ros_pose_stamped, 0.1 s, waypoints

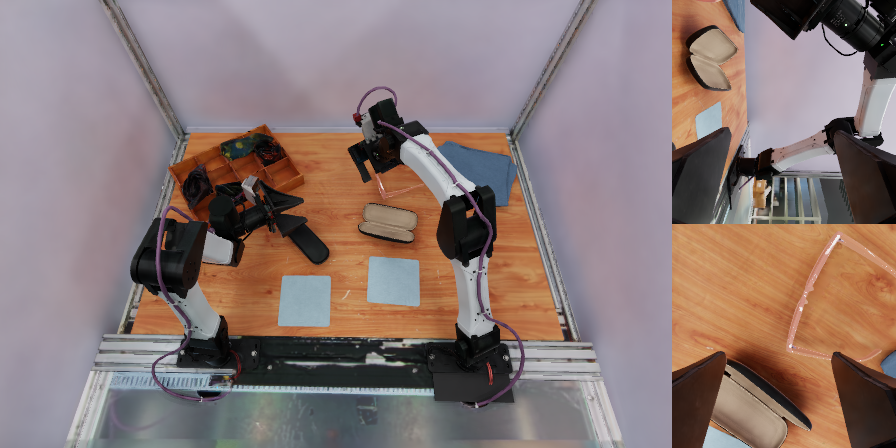R 481 -93 128, 48 23 -85, 52 -85 6, 88. L 327 113 156, 51 -86 -2, 3 0 100, 88. Camera -183 -6 952, 51 3 -86, 2 -100 -2
right_pose: {position: {x: 0.4806, y: -0.0933, z: 0.1279}, orientation: {x: -0.922, y: -0.270, z: -0.272, w: 0.045}}
right_gripper: {position: 0.0882}
left_pose: {position: {x: 0.3273, y: 0.1133, z: 0.1560}, orientation: {x: 0.684, y: 0.199, z: 0.178, w: 0.679}}
left_gripper: {position: 0.0881}

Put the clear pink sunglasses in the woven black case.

right_pose: {position: {x: 0.4962, y: -0.0956, z: 0.1301}, orientation: {x: -0.943, y: -0.193, z: -0.269, w: 0.038}}
left_pose: {position: {x: 0.3276, y: 0.1133, z: 0.1561}, orientation: {x: 0.685, y: 0.196, z: 0.178, w: 0.678}}
left_gripper: {position: 0.0882}
